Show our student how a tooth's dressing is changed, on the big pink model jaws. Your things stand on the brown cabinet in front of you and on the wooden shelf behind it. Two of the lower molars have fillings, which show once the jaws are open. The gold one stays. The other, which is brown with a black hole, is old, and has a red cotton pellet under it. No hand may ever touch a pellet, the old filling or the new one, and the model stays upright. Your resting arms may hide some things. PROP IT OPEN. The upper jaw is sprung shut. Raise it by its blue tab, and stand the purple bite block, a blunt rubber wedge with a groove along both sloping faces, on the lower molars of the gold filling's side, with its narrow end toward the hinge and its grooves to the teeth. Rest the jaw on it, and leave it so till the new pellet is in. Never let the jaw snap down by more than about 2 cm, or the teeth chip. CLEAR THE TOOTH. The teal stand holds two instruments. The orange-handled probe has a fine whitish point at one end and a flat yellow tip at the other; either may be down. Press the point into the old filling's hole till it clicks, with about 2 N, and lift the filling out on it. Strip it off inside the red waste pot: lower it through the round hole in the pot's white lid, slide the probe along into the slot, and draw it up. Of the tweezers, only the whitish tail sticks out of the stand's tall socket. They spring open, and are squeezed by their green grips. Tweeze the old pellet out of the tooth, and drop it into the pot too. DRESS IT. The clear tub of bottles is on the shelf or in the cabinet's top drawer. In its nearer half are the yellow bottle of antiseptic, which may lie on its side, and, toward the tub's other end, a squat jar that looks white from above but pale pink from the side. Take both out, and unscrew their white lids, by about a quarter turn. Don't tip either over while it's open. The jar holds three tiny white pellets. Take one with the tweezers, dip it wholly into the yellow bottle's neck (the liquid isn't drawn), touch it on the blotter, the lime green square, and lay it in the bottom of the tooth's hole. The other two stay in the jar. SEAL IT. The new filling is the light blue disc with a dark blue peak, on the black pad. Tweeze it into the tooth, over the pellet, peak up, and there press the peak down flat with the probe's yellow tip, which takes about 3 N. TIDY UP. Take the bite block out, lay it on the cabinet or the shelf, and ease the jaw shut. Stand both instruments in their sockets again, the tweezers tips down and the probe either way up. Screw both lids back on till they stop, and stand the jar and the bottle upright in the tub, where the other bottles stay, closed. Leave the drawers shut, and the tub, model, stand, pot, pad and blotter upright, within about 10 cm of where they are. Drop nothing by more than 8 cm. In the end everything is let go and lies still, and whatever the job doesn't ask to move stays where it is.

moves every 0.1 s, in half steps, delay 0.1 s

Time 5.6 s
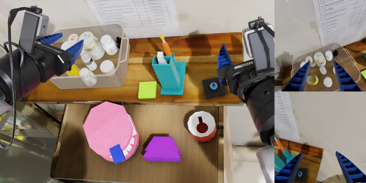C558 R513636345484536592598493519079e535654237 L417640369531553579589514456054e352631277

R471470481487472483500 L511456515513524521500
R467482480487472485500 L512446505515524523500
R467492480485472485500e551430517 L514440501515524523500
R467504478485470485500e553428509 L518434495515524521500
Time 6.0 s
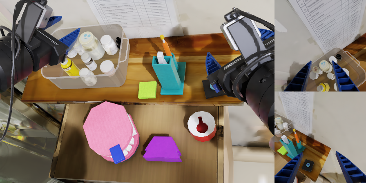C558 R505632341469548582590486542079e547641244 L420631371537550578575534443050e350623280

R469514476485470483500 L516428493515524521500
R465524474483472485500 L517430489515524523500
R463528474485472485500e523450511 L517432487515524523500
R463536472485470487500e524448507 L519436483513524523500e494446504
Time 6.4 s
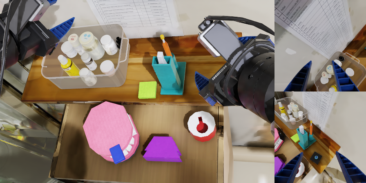C558 R497635335458561568576483562079e553631247 L424617369543549576556552436050e349614282

R468542470483470485500 L517440481513524521500e494446502
R464546470483472485500 L517448477515524521500
R462546470485470485500 L519458473515524521500
R458550466485470487500e501464520 L522478465515524523500
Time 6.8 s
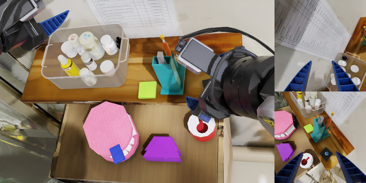C558 R490644328452572550558483580079e555624250 L427606365548548573534566433050e349605283

R458550466483472487500e501458522 L522492459515524523500
R483532481489484489500 L513500473507514514500
R479530479492482490500 L512516469507512512500
R468542470487474489500e489480523 L520532453511520519500e479496481
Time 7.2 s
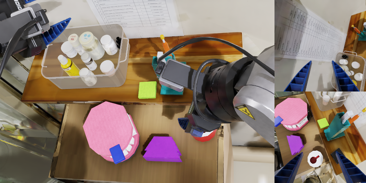C558 R483652323451580534542487590079e554618254 L431604358552549570516575436050e347603282

R473534475490482493500e497472518 L514528463509514516500e481494485
R481532479492486490500 L512530465507512514500
R477538471490480491500 L516536457509516516500
R470538467490480493500 L516540457509516514500
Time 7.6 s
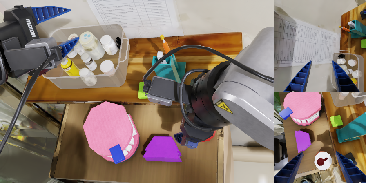C558 R478660317453586521528492596079e552615258 L435610349554550567500580440050e344602279

R477532473492486492500e493474516 L507524480504508508500
R481526479494488494500e499464514 L500510496
R493522486496490492500
R491518486496492496500
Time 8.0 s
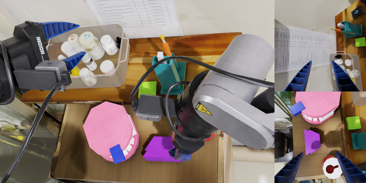C558 R473666312455589511517496598079e549613261 L436614345556551566493582443050e343603277

R489514489496494498500
R494512490498496498500e500470506
R494510490498494496500e502462506
R500510492498494494500
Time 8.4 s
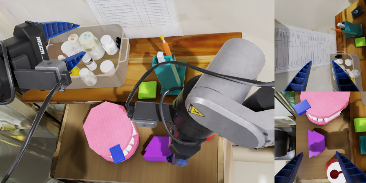C558 R471668309456589507513499599079e548611263 L436614345555551566492582443050e343603277

R494510492
R494508492498496498500
R496504494e500482504
Re502480502
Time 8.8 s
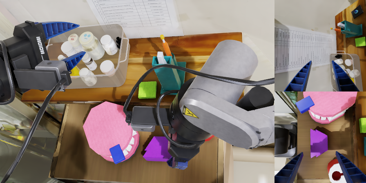C558 R470670308457590505510500599079e548609264 L436614346555551566492582443050e343603277

R504500504
hold
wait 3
R492520502
R484536503500502502500
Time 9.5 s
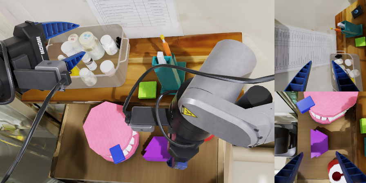C558 R470670308458591505510499600079e548607264 L436614346555551566492582443050e343603277

R484540497
R492524496
R492520498e496496504
R492520500e494494506
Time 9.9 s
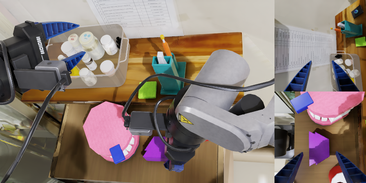C558 R467676308457590505510499599079e546610265 L436614346555551566492582443050e343603277

R494520500
R494516502
R494514500
R494514498
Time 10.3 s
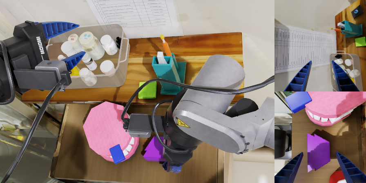C558 R466680309457590505510499599079e545610266 L436614346555551566492582443050e343603277

R494516498
R494514498
R498508498
hold
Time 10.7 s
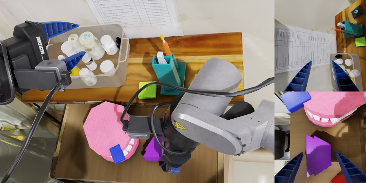C558 R464682309457590505510499599079e544611266 L436614346555551566492582443050e343603277

hold
hold
R500502500500502500460
R500502500500502500460
R500502498500500500460
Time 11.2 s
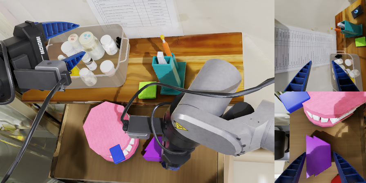C558 R464682309457590505511500599057e544611266 L436614346555551566492582443050e343603277

R500500498500500500460
R500500498500500500460
R500500498500500500460
R502472506498502504490
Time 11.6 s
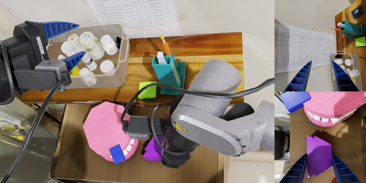C558 R464682309457590505511499599050e545611266 L436614346555551566492582443050e343603277

R507442512496504508490
R507424524500506508490
R510428532497512516490 L505520484506510508500
R512430537493516524490 L512540467513518515500
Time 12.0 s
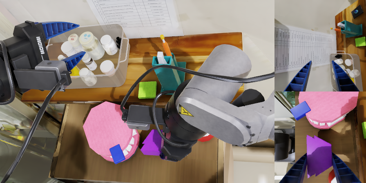C558 R465672310452587503514504599051e546608265 L436614345556551566491582444050e343603277

R516452535495514518490 L510540469509514514500
R510452534495512518490 L515528471509514514500
R506440534491514522490 L520522469513518515500
R508446534495514518490 L521518473511516513500
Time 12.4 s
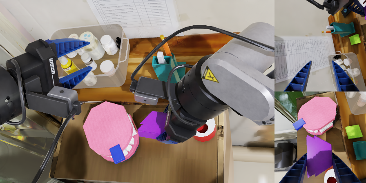C558 R467661316439579504521512597051e548606264 L439620339558551564475585454050e341604275

R506446532495512518490 L521514475511516513500
R502436534493512522490 L527510471513518515500
R502438536493514520490 L527510471511516513500
R498438532493512520490 L529502473511516513500
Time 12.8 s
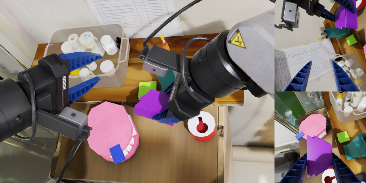C558 R468650322429570506528521594051e549606263 L443623334559552561461585465050e342604276

R494436532493512520490e494484506 L531498472513518515500
R496440532495512518490e496482506 L529496475511516513500
R501464522498508510490 L517498483506510508500
R495472518498506508490 L517494485504508506500
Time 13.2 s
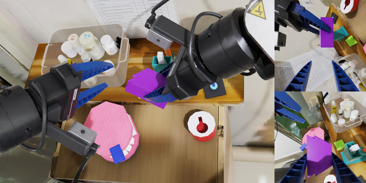C558 R467639327421561508532530590051e548604264 L448623329560554559449583476050e345604279

R489468519498506510490 L517494485504508506500
R487468519498506510490 L519492485506508506500
R489474515498504510490 L515496487504508506500
R489478513498504508490 L513496489504506504500
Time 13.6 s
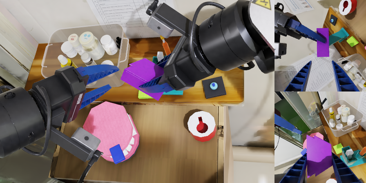C558 R465635330418556510533533588051e547603265 L451622327561554558444581482050e347603281

R493480512498504506490e496488504 L510496494502504502500
R493480510500502506490e498486504 L510496492502506502500
R497484510500502504490 L510498492502504504500
R497484510498504504490 L510498492502504504500
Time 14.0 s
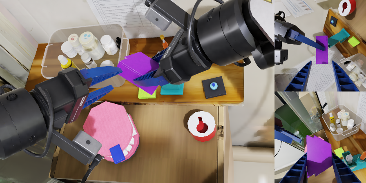C558 R463632332416553511534536587051e546602266 L453621326561554558442580486050e348602282

R494486508 L510496494
R496490504 L506498496
R496494502
R498494502
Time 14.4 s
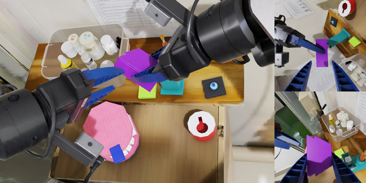C558 R463630333415552512534537586051e546602266 L454620325561555557441579488050e350602283

R498494502
R498494502
R498496500
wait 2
L510510509
L523520521502498498500
L525522523
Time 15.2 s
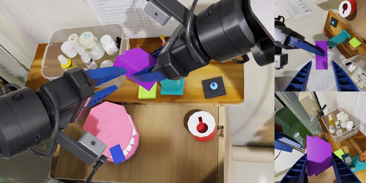C558 R463630333415551512534537586051e546602267 L456622326561554558441580488050e351603284

L521520519
L515514517
L508508508
L508506508
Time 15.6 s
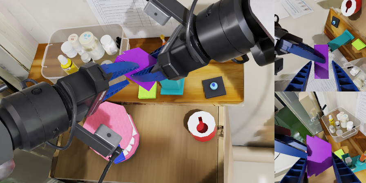C558 R463630333415551512534537586051e546602267 L459625330561554558441580488050e355606287

L510506509
L510508509
L508506508e504496502
L508506508e504496502
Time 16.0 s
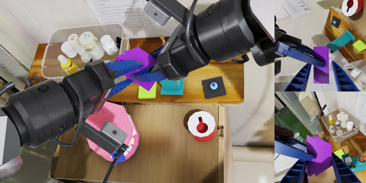C558 R463630333415551512534537586051e546602267 L461627332561554558441580488050e356607288

L506504510
L506502506
hold
hold
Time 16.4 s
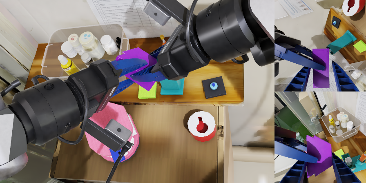C558 R463630333415551512534537586051e546602267 L462628333561554558441580487050e357607288

hold
L500498502502500500460
L500498500502500500460
L500500500500500500465
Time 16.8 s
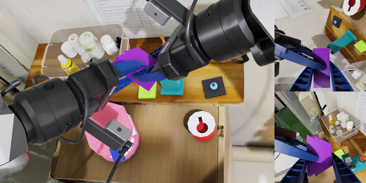C558 R463630333415551512534537586051e546602267 L462628333561553558441580488036e357607289

L500500500500500500465
L500500500500500500465
hold
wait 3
R500500500500500500514
